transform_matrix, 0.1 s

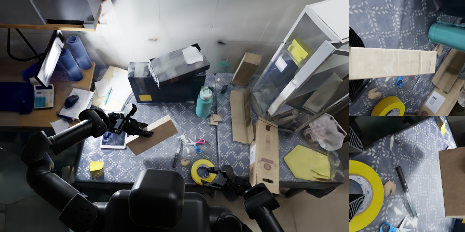R 227 -216 113, 33 72 -61, 85 -51 -14, 63. L 447 85 165, 7 -79 -61, -86 -36 36, 37. Camera -17 -41 1227, 47 0 -88, 3 -100 2
right matrix: 0.415 0.847 0.332 0.227 0.469 -0.512 0.720 -0.216 0.779 -0.143 -0.610 0.113; gripper: 0.063
left matrix: 0.503 -0.861 0.073 0.447 -0.498 -0.358 -0.790 0.085 0.707 0.361 -0.608 0.165; gripper: 0.037

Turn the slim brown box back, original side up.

right matrix: 0.331 0.879 0.343 0.207 0.567 -0.476 0.673 -0.232 0.754 -0.029 -0.656 0.107; gripper: 0.064
left matrix: 0.320 -0.945 0.066 0.441 -0.670 -0.275 -0.690 0.080 0.670 0.177 -0.721 0.155; gripper: 0.000
